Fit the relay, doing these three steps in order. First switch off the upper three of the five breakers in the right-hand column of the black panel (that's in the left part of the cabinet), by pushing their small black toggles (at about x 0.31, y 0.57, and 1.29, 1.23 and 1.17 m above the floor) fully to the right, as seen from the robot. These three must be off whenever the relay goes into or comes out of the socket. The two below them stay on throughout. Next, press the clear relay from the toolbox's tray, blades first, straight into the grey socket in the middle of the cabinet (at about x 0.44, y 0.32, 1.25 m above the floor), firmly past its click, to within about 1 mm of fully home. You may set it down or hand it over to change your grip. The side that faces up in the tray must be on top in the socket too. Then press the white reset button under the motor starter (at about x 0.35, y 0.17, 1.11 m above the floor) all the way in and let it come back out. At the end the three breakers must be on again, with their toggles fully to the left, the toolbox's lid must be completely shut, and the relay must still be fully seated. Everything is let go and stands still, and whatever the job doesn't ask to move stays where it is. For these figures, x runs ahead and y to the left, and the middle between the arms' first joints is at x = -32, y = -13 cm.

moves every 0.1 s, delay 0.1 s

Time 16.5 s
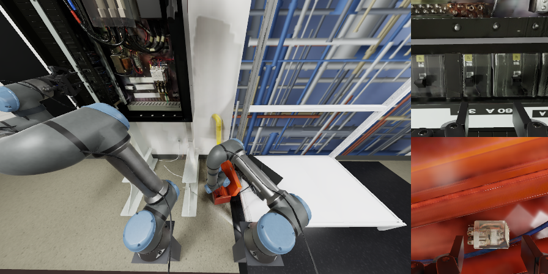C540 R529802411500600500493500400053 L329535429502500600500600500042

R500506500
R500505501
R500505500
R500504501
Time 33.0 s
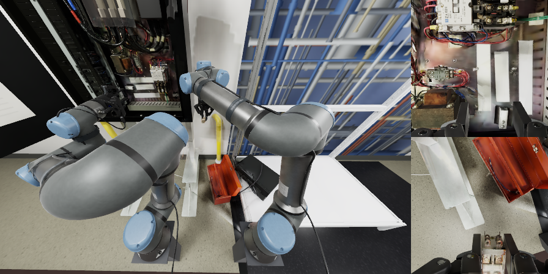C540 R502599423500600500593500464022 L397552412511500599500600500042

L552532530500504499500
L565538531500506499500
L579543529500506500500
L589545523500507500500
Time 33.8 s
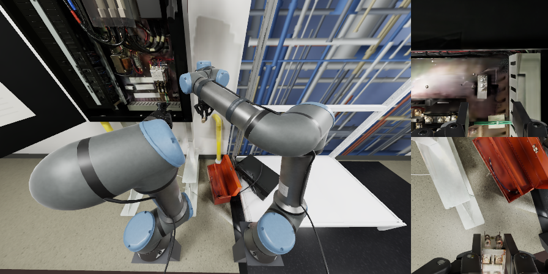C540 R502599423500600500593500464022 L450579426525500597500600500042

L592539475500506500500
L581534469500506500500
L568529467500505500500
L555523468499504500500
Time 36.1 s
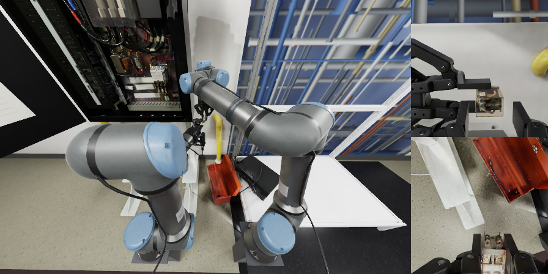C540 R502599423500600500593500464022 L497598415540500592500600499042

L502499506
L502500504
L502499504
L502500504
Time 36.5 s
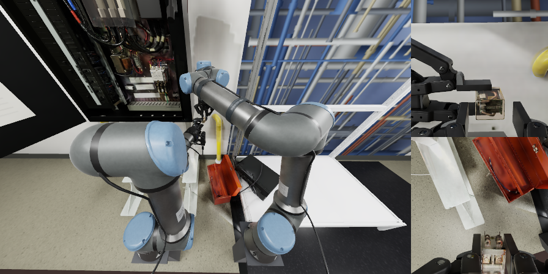C540 R502599423500600500593500464022 L497599417540501592500600499042

L502499505
L501500504
L502499503
L502499503
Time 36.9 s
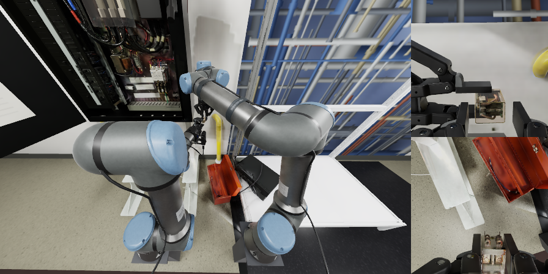C540 R502599423500600500593500464022 L498598418540500592500600499042

L502499503
L501499504
L501500503
L501500503
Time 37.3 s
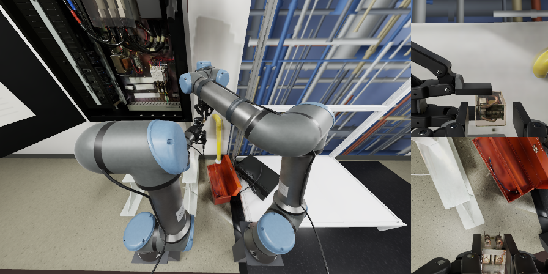C540 R502599423500600500593500464022 L498598419540500592500600499042

L501500503
L501499503
L501499503
L502499503
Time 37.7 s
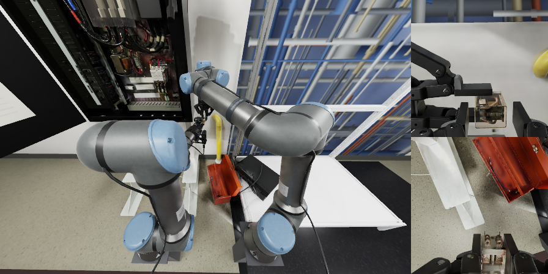C540 R502599423500600500593500464022 L499598420540500592500600499042

L502499503
L501499503
L500500502500501499492
L500500502500501499492
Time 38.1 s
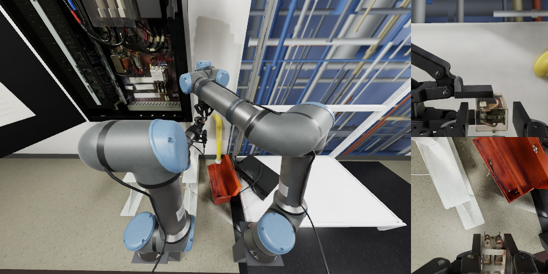C540 R502599423500600500593500464022 L499598420540500592500600499042

L501500501500500500473
L501499501500500500480
L501499500500500500481
L500499500500500500486
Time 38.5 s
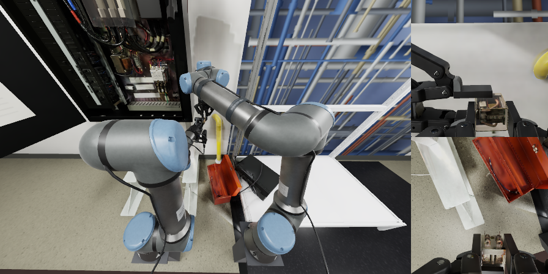C540 R502599423500600500593500464022 L499599421541500591501600499029

L500499501500500500486
L500499501500500500486
hold
R499500500500500500516
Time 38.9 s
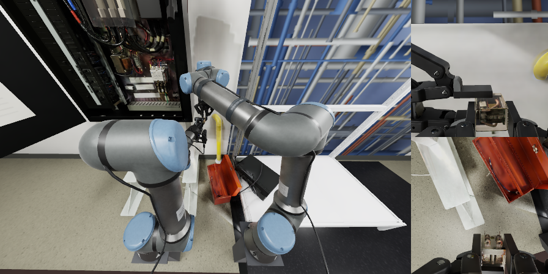C540 R502599423500600500593500464022 L499599421540500591501600499029

R499500500500500500516
R499499500500500500516
R499499500500500500506
R500480500
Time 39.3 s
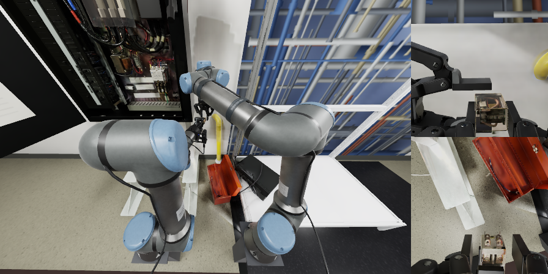C540 R502599423500600500593500464038 L499598421540500591501600499029

R500462500
R504457497501499500540
R507468494502498499540
R519475485507496498540
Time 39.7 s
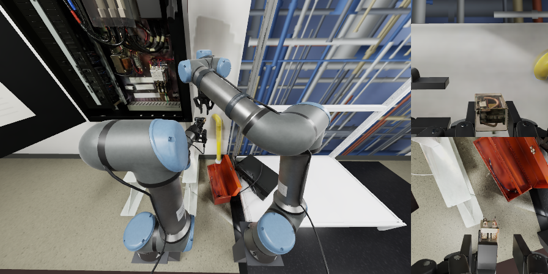C540 R503587422501600501594500465052 L499598421540500591501600499029

R527471478511494497535
R536469471514492497523
R537467470514492497510
R538468469514492496500
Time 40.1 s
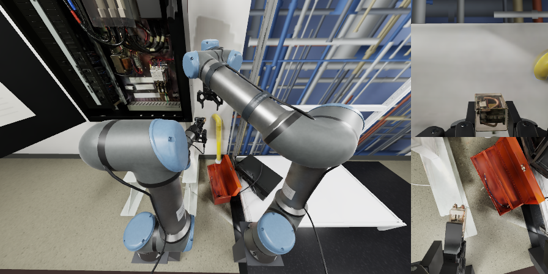C540 R514576413503599516596501473087 L499598421540500591501600499029

R537468469514492496500
R537467470514492496500
R538467470514492497500
R524479481509495498500
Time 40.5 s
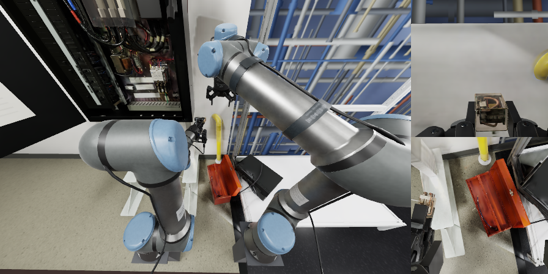C540 R526566403505595531598501482087 L499598421540500591501600499029

R510491491504498499500
hold
hold
hold
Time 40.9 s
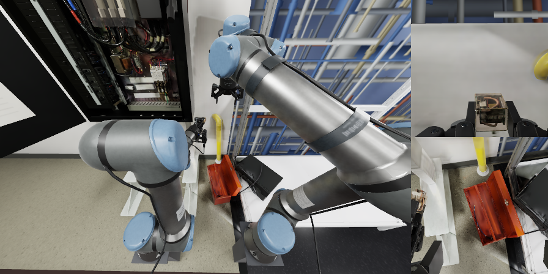C540 R530562400506593537599500485087 L499598421540500591501600499029

hold
L480488498500498500490
L460475497501495500490
L444465496501494500490
L446465496500494500490
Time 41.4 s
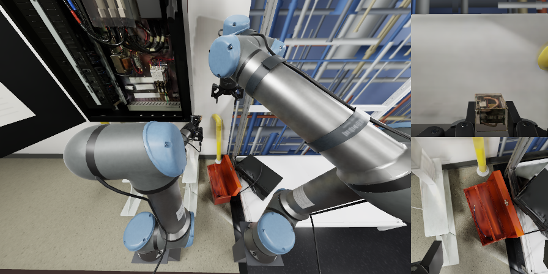C540 R530562400506593537599500485087 L488591420536500593501600500029

L445465497500494501490
L446465497500494501490
L445466501500494501490
L446464503500494500490
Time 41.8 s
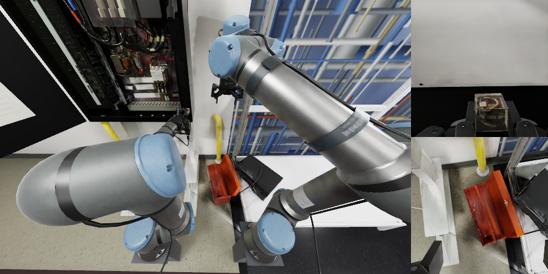C540 R530562400506593537599500485087 L468579420529500596500600499029

L446464507501494500490
L447464509501494500490
L447465512500495500490
L448464514500495500490
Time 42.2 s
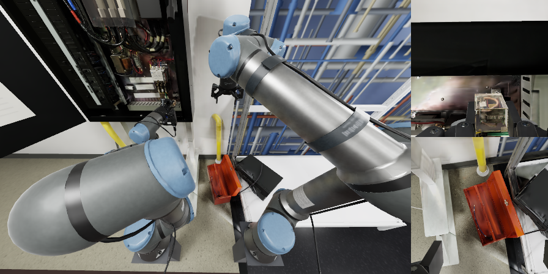C540 R530562400506593537599500485087 L451568422523500597501600500029

L448464516500495500490
L449465518500494501490
L449466519500494500490
L449466519500495501490
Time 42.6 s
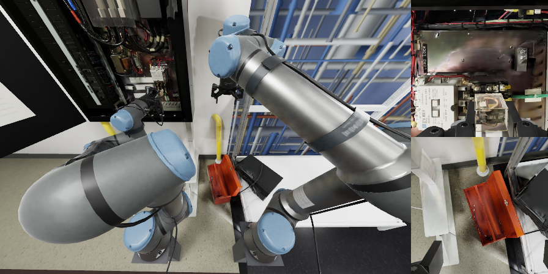C540 R530562400506593537599500485087 L432555428516500599500600500029

L449465519500495500490
L449466520500495500490
L452465524500495500490
L453465528500495501490
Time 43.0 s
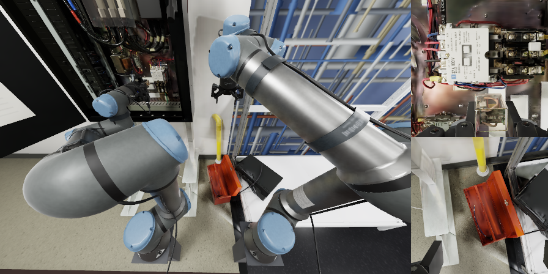C540 R530562400506593537599500485087 L414542436510500600500600500029

L459465535500495501490
L463466539500496501490
L468466544500496501490
L470465545500497502490
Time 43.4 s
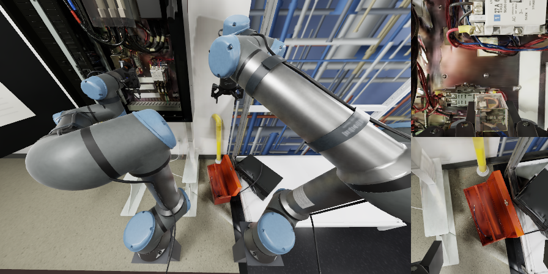C540 R530562400506593537599500485087 L399530448504500600499600500029

L482478529
L493491512
hold
hold
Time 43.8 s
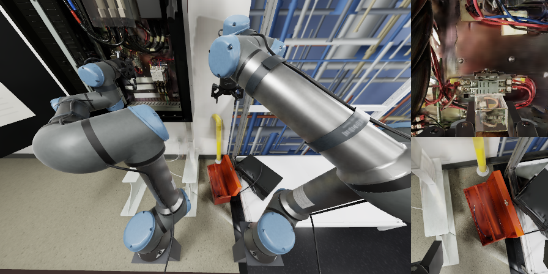C540 R530562400506593537599500484087 L393522458502500600498600500029

hold
L500500502
L500500505
L500501508499499500490
L500501508
L500501508
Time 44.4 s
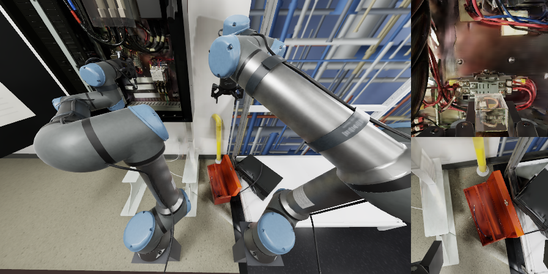C540 R530562400506593537599500484087 L393523459501501600498600499028

L499500508
L499500508499500500490
L499500508
L500501506
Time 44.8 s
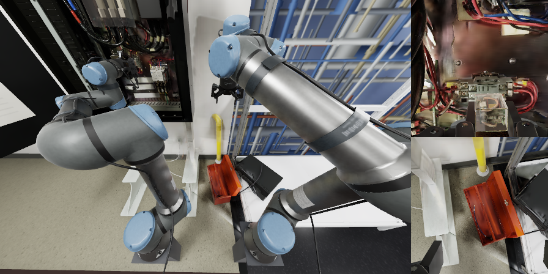C540 R530562400506593537599500484087 L393523462501502600498600498028

L500501505
L499500505
L499500505
L499500505
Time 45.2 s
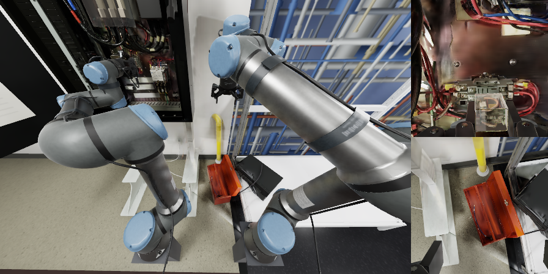C540 R530562400506593537599500484087 L393523463501502600498600498028

L500501504
L500500504
L500500504
L500500504
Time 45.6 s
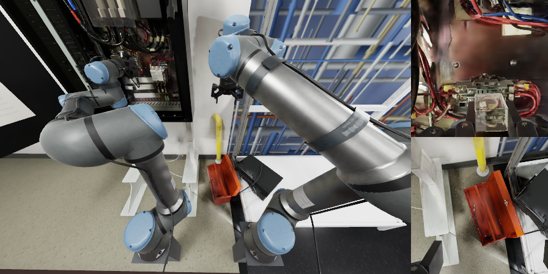C540 R530562400506593537599500484087 L393523465501502600498600498028

L499500504
L499500503
L499500503
L500500503
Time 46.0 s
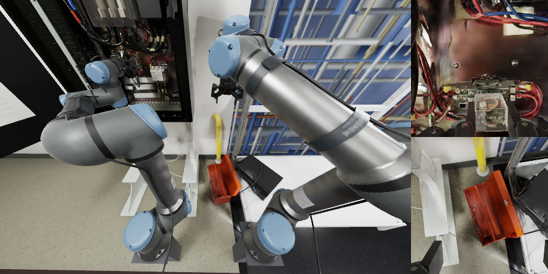C540 R530562400506593537599500484087 L393523466501502600498600498028

L500501503
L500500502
L500500503
L500500503
L500500504
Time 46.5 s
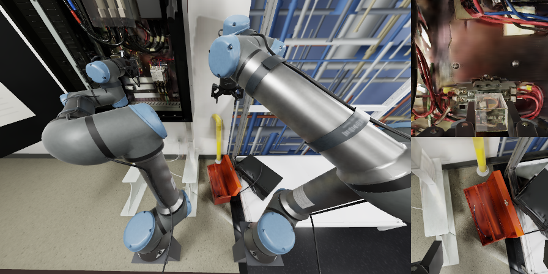C540 R530562400506593537599500484087 L393523467501502600498600498028

L500500502
L500500503
L500501503
L500500502
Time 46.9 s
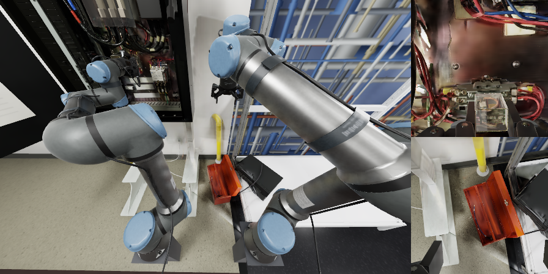C540 R530562400506593537599500484087 L393523467501502600498600498028

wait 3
L500501501
hold
L500500502
hold
L500501502
hold
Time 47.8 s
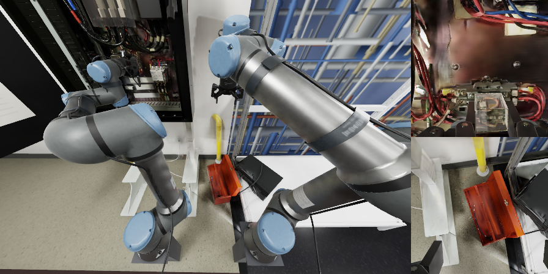C540 R530562400506593537599500484087 L393523468501502600498600498028

L500501501
L500501502
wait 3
L500501501
L500501502
L500501502
hold
L500500500
hold
L500500499
hold
L500500499500500500514
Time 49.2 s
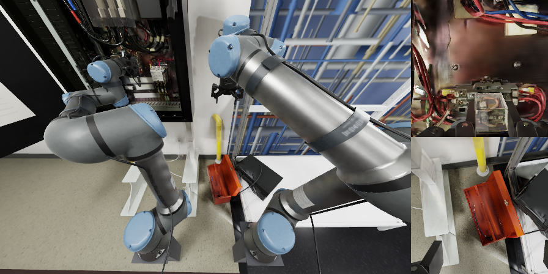C540 R530562400506593537599500484087 L393523468501502600498600498028

L500500500500500500510
L500500500500500500510
hold
hold
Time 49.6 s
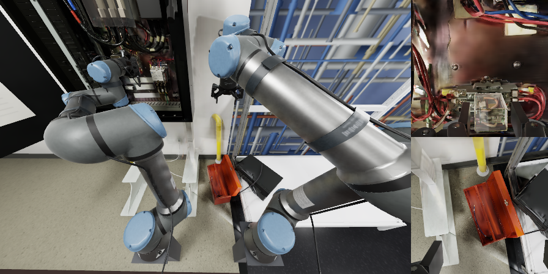C540 R530562400506593537599500484087 L393523468501502600498600498039

hold
hold
L498498483
L495497447
L497500416
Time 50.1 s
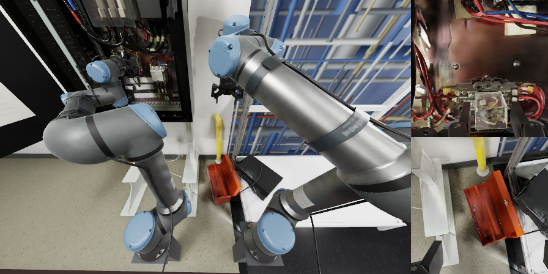C540 R530562400506593537599500484087 L392522462501502600498600498038

L501502422
L503503459
L501501489
hold
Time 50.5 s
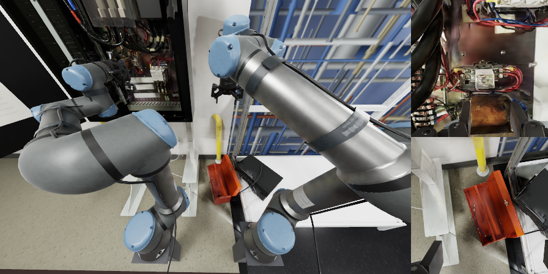C540 R530562400506593537599500484087 L392523442501502600498600498038

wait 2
L507509503
L528531509
L556558512500501499500
L579578509501501498500
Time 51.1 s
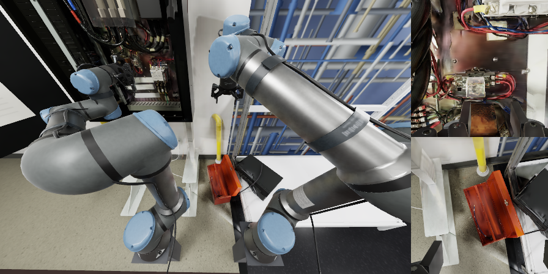C540 R530562400506593537599500484087 L401533445501502600498600498038

L587580498
L580570489502500498500
L555547487
L526521492
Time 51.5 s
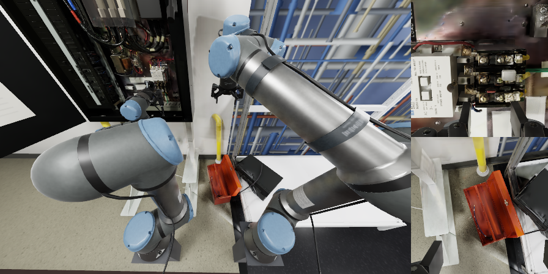C540 R530562400506593537599500484087 L427556444502500600500600500038

L506506498
hold
hold
hold
L500500503500500500462
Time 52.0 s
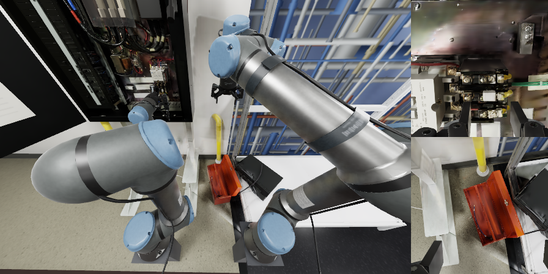C540 R530562400506593537599500484087 L431559442502500600500600500038

L500500506500500500462
L500500506500500500463
L500499506500500500478
L500499505500500500493
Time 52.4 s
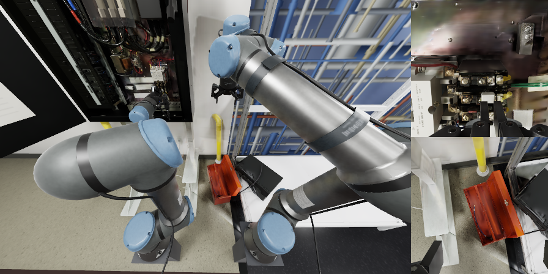C540 R530562400506593537599500484087 L431560444502500600500600500000

L500499507
L500499505
L500499505
L500499504
